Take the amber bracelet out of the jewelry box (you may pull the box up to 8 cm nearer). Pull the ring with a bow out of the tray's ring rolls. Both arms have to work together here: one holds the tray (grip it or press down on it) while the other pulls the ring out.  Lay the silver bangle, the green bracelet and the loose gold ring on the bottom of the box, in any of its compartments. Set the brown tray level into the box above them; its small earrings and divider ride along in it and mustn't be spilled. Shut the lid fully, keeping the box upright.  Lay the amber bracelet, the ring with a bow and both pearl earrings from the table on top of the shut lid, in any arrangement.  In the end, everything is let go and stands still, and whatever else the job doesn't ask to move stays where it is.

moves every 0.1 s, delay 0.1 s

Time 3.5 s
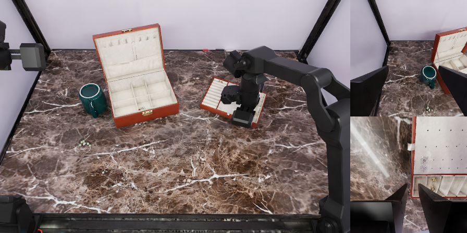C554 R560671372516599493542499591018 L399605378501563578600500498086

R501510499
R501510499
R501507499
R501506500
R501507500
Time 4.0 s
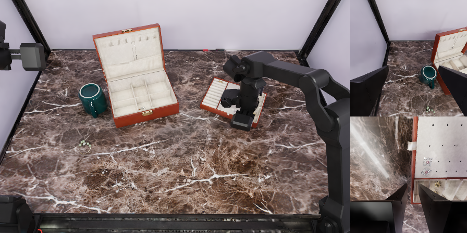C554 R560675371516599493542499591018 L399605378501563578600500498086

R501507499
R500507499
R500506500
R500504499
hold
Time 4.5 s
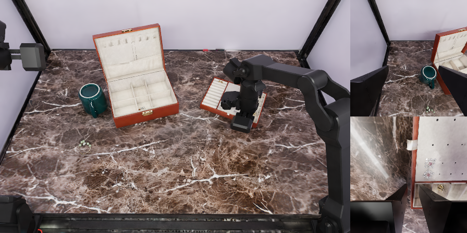C554 R561678371516599494542499591018 L399605378501563578600500498086

hold
R500502499499500500482
R500502500499500500482
R500502499499500500494
hold
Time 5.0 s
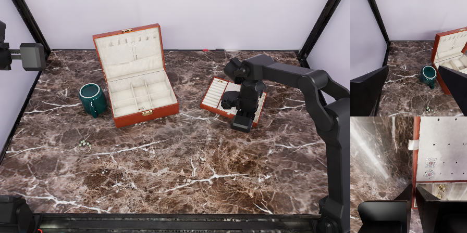C554 R561678371515599494542499591002 L399605378501563578600500498086

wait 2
R500495499
R501489499
R500485500
R500489501
R499494502
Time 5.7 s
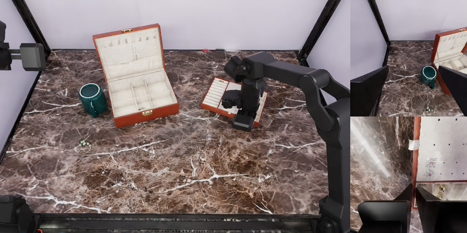C554 R561675371516598492542501591002 L399605378501563578600500498086

R499498502
R499498502
R499497501
R499498501
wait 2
R495498499500506500498
R489498498500512500498
R486499497500516500498
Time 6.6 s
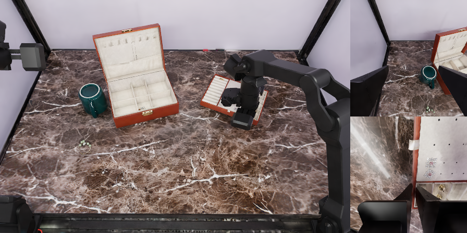C554 R559673371515599492549500587002 L399605378501563578600500498086

R486500496500516500498
R489500497500513501498
R489500497499513501498
R487499497499515501498
R489499498500513500498
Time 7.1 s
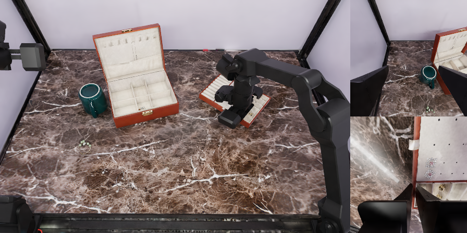C554 R552673370512599488569500572002 L399605378501563578600500498086

R489500497500513500498
R487500497499515500498
R489499497500513501498
R489499497500513500498
R488500497499515500498
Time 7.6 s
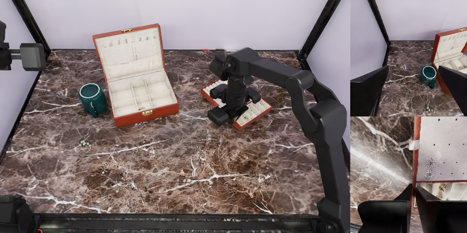C554 R546673368509599486583500556002 L399605378501563578600500498086

R490499498500513500498
R490500497499513501498
R487500496499515501498
R489500497500513500498
R489500497500513500498
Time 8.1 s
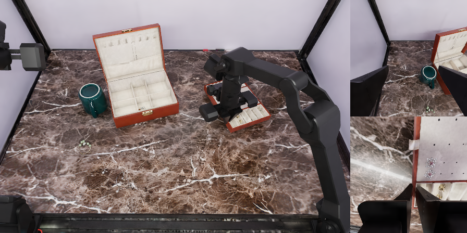C554 R541673367505599484594501535002 L399605378501563578600500498086

R487500497500515500498
R489500498499513500498
R489500497499513500498
R488500497500515501498
R489501497500513500498
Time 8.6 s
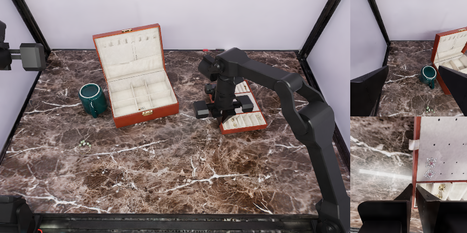C554 R535672366501598483600500509002 L399605378501563578600500498086

R489501498499512500498
R487500497499515500498
R490500497499514501498
R489500497500513501498
R487500498500514500498
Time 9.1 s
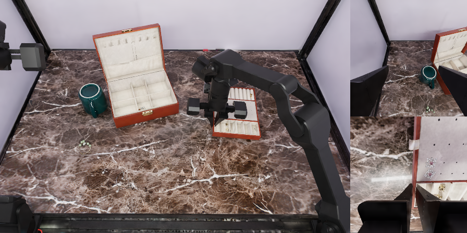C554 R529673364497598482599501488002 L399605378501563578600500498086

R489499498500513500498
R489500497500513500498
R488501497499515500498
R490501498499513500498
R490501497499513500498
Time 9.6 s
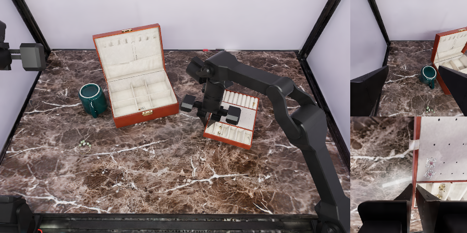C554 R522672363493598484593500464002 L399605378501563578600500498086

R488501497500515500498
R489501498500513500498
R489501498499513501498
R488501497499515501498
R490501498500513500498
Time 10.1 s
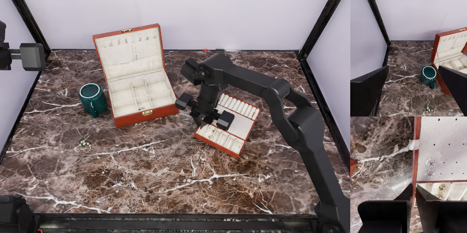C554 R517673363489598486582501443002 L399605378501562578600500498086

R489501497499513500498
R487501497499515500498
R489501498499513500498
R489501497500513500498
R487501497500515501498
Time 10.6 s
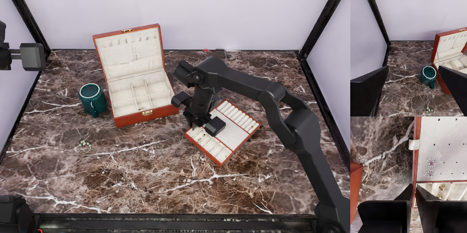C554 R511673362486598488568501427002 L399605378501562578600500498086

R490502498499513500498
R490501498499513500498
R488501498500515500498
R492502497499511500498
R495506498500506500498
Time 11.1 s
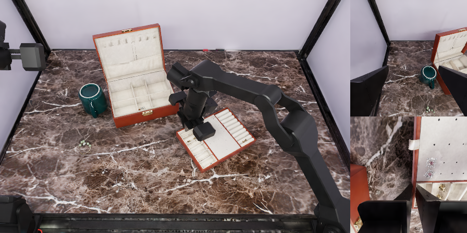C554 R505673360484598492548501412002 L399605378501562578600500498086

R497509500500505500498
R498511500500504500498
R499511500
R501508500
R500503500
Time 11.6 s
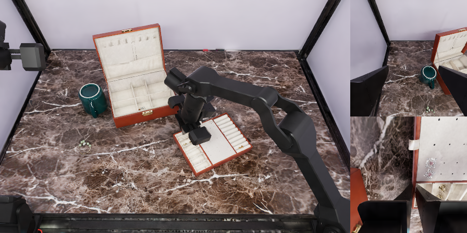C554 R504677360483598493544501410002 L399605378501562578600500498086

R501501500500500499517
R500501500500500499517
R501502501500500500514
R500501500
hold
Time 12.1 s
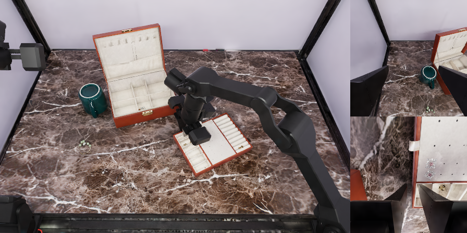C554 R504678360483598493544501410018 L399605378501562578600500498086

hold
hold
hold
R501495501
R502488501
R502485501
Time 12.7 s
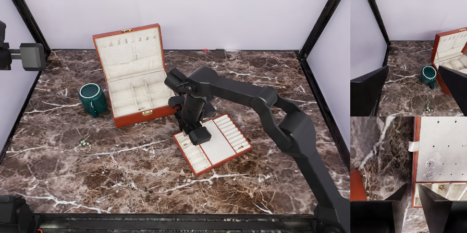C554 R505676360484598492544500410018 L399605378501562578600500498086

R502487501
R502487501
R503485501
R503485500
R503487502
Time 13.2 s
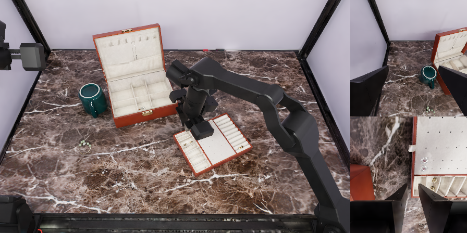C554 R506669361484598493544501410018 L399605378501562578600500498086

R500492501
R500497500
hold
hold
hold
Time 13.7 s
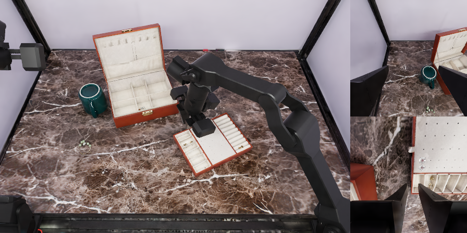C554 R506667361484598493544501410018 L399605378501562578600500498086

hold
R501499500
R504496501
R508494501502501500500
R513492500504501501500
R516491499504500502500
R520490498505500502500
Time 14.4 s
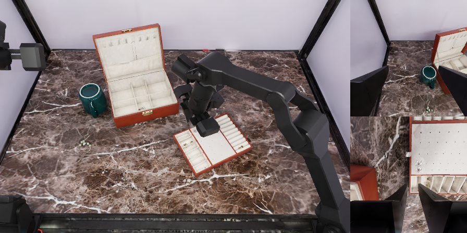C554 R510664361482598497544505410018 L399605378501562578600500498086

R525490497506501501500
R528490495507501501500
R531492493507501502500
R534494491507501502500
R536496488508501501500
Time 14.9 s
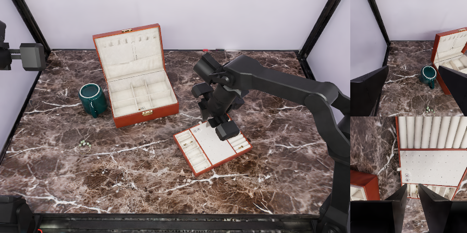C554 R523659358480598507543515411018 L399605378501562578600500498086

R536499486508501501500
R536502485508501501500
R535505484507501501500
R533507483507501501500
R530509484506501501500
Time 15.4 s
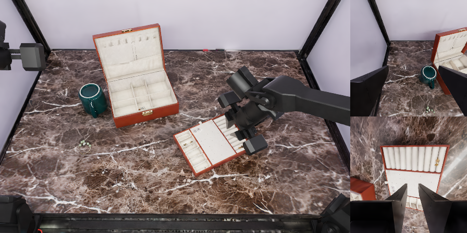C554 R542660349478595521541529413018 L399605378501562578600500498086

R527510485506501501500
R523509487505501501500
R519509488504501500500
R514507491503501500500
R508504495
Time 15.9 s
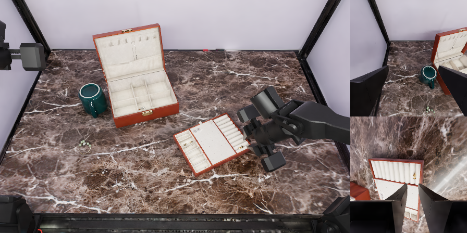C554 R553664342478593529539536415018 L399605378501562578600500498086

R503502498
hold
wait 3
L502501502499501500500
L508503507497504502500
L517507513494509504500
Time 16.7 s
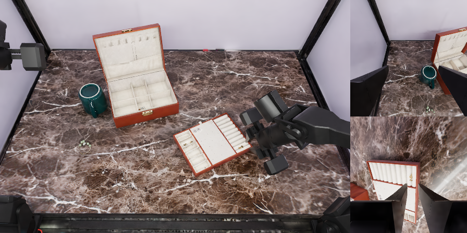C554 R553664342478593530539536415018 L400606379502564577600500497086

L526511518492514505500
L534517523490518506500
L541521525488521507500
L549527525487524508500
L555532523486527509500
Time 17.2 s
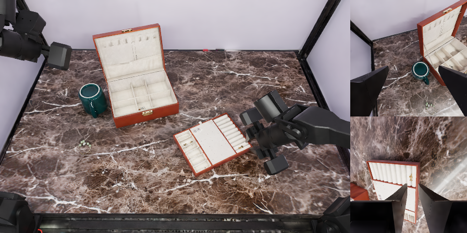C554 R553664342478593530539536415018 L418615389517578560593508464086

L559538520486528509500
L561543515486529508500
L561546509487529508500
L559547503488528507500
L557547497488526506500
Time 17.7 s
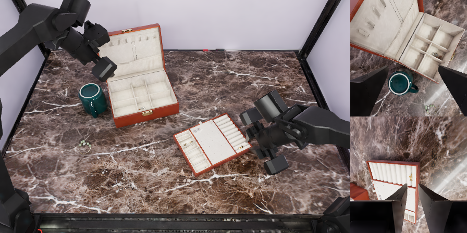C554 R553664342478593530539536415018 L448638395527592528563505422086

L551545493489524505500
L543540490491521504500
L534534489493517503500
L525525490495513502500
L515514494497508501500
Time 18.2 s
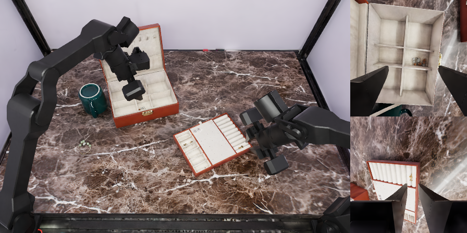C554 R553664342478593530539536415018 L467656390527596506535496407086

L506504498499503501500
hold
hold
hold
hold
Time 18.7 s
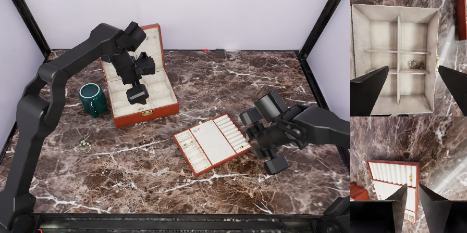C554 R553664342478593530539536415018 L469658389526597503531494405086

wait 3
L501507500499500500495
L502512500499500500495
L503515500499500500492
L503515500499501501492
L503514499499501501495
L503514500500500501492
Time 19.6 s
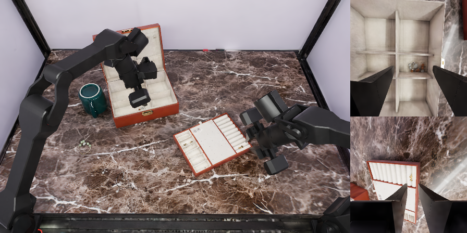C554 R553664342478593530539536415018 L470665388525597501530493405072

L503515500500500500492
L503514500499500500492
L504515499499500501492
L500500500500500500492
L500500500500500500492
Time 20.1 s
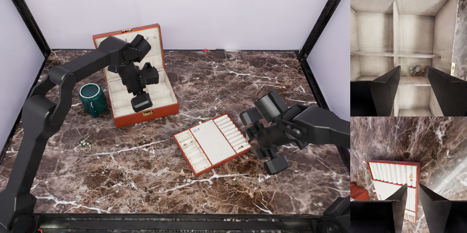C554 R553664342478593530539536415018 L472671388523597500530492405052

L499496503501500499492
L500500503501500500492
L500500500500500500496
L501500500500500500492
L500500500500500500506
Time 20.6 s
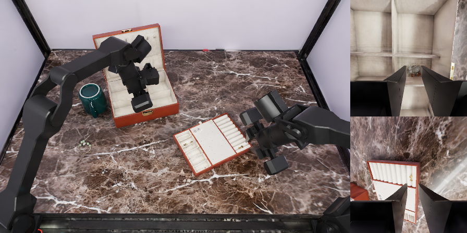C554 R553664342478593530539536415018 L471670388523597500530493405033

hold
hold
hold
hold
hold
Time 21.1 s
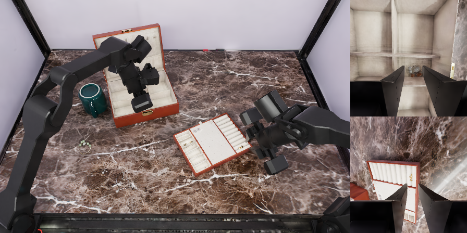C554 R553664342478593530539536415018 L471670388523597500530493405030

L502505500
L504511500
L504513500500501500500
L503513499
L501512500
L498509500
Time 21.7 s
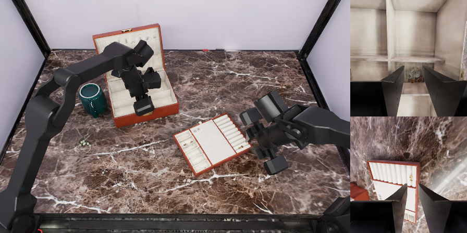C554 R553664342478593530539536415018 L472675388524597500530493405030

L496507499
L494504498
L493501498
L496501499
hold
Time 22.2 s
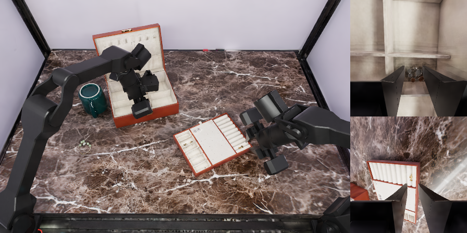C554 R553664342478593530539536416018 L470677388524597500529493405030

L499501500499500500495
L498501500499500500495
L499500500500500500492
L500501499500500500492
L500501499500500500495
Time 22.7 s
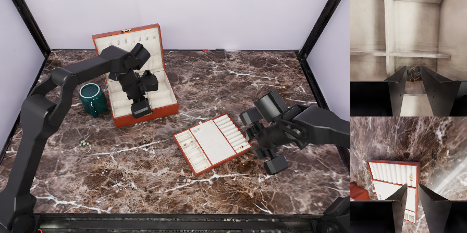C554 R553664342478593530539536416018 L470676388524597500529493405021

L500501500500500501492
L500500500500500501495
L501500500500500500495
L501498501500500500506
L503495501
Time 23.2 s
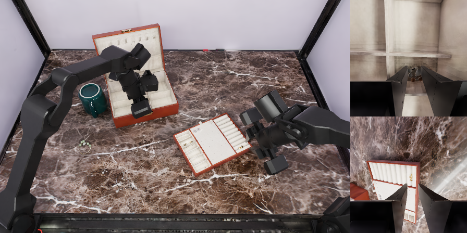C554 R553664342478593530539536416018 L470676388523597500529493405020

L503489502
L502485502
L501487502
L500487502
L499485501
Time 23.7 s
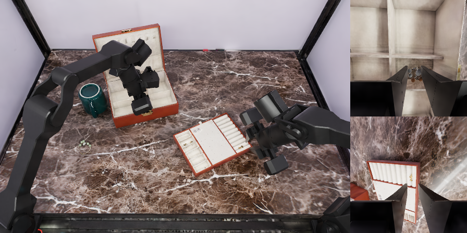C554 R553664342478593530539536415018 L471672388523597500529493405020

L499482501501500499500
L498482501
L499483501
L500488501
L499487501502500499500
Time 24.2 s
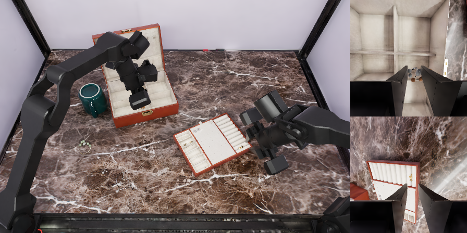C554 R553664342478593530539536415018 L470665388524597500530493405020

L498486501
L497484500502499498500
L497482500
L498487501
L500493501
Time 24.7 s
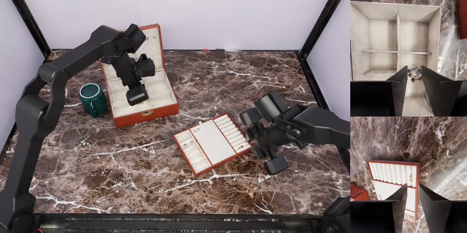C554 R553664342478593530539536415018 L469659388525597502530494405020

L501497501
L500498501
L500498500
L500498500
hold
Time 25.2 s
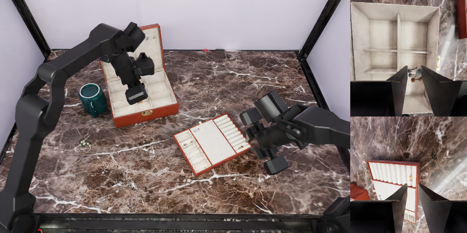C554 R553664342478593530539536415018 L469659388526597502530494405020

L501498500
hold
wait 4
L500500499
L500499496500498500500
L500500492499494500500
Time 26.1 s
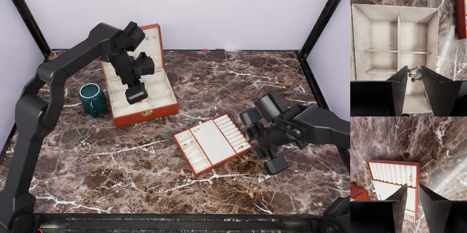C554 R553664342478593530539536415018 L469658388526597502530494405020

L500499487499491500500
L498500483499489501500
L497501479499488501500
L496502475498486501500
L494504472498485501500
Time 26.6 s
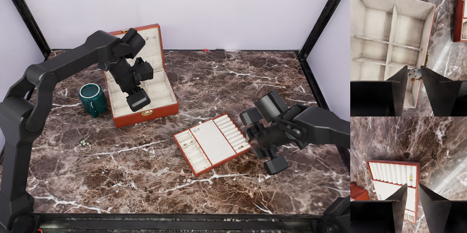C554 R553664342478593530539536415018 L468658380524597505546493412020

L491505470499484500500
L490506469499484500500
L488508468499484500500
L487510468499484500500
L487510469500485499500
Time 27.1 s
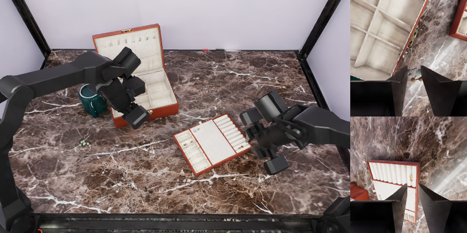C554 R553664342478593530539536415018 L462661363520597510571492430020

L487510472500486499500
L488510475500488499500
L488509480500490500500
L491507485500493500500
L495504491500496500500
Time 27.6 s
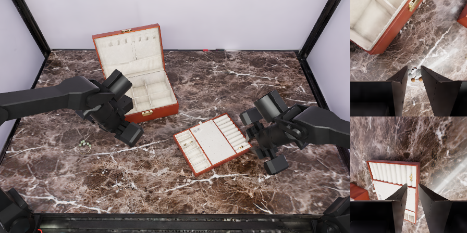C554 R553664342478593530539536415018 L456665351518597514583493444020

L498502496
hold
hold
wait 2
L500506500
L500511501
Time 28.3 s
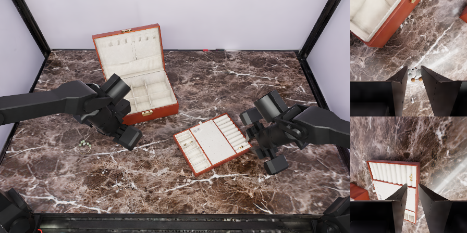C554 R553664342478593530539536416018 L455666350518597514583492445020

L500516500
L500516500
L500512500
L500511501
L500513500
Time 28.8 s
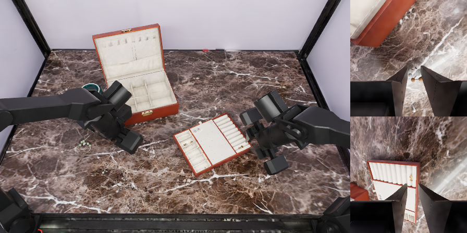C554 R553664342478593530539536416018 L455673350518597514583492445020

L500513500
L500511500
L500511500
L500508500
L500503500
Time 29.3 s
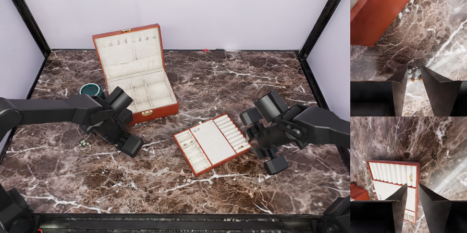C554 R553664342478593530539536416018 L455678351518597514583492445020

hold
L500500500500500500514
L500501500500500500507
hold
L500501500500500500494
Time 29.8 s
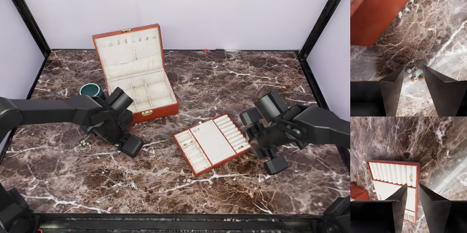C554 R553664342478593530539536416018 L455678351518597515583492445023

hold
hold
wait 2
L500494500
L499488500
L501483500
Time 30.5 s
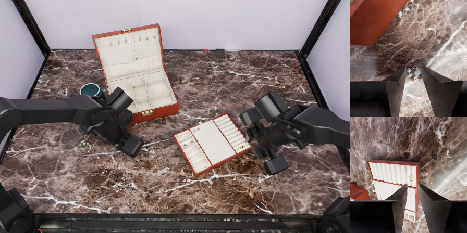C554 R553664342478593530539536416018 L455677350518597514583492445026

L500488500
L500488501
L500486500
L501483501
L501488500
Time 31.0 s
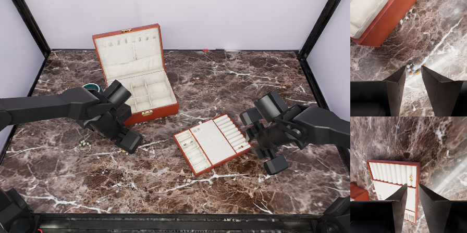C554 R553664342478593530539536416018 L455671350518597514584492446026

L501494501
hold
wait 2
L501499499
L500500497500504501500
L501502495501508502500
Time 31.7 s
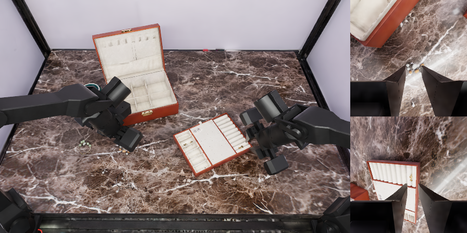C554 R553664342478593530539536416018 L455668350518597514583493445026

L502503491501513503500
L502503488501517504500
L502503486501520505500
L501505484501523505500
L502505483502526505500
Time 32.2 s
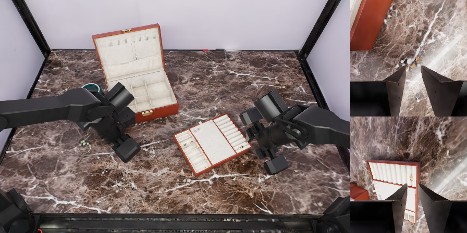C554 R553664342478593530539536416018 L456670344516598511562498422026

L501505481502528506500
L500505480502530506500
L500505479501531507500
L500505479501532506500
L499505479501532506500
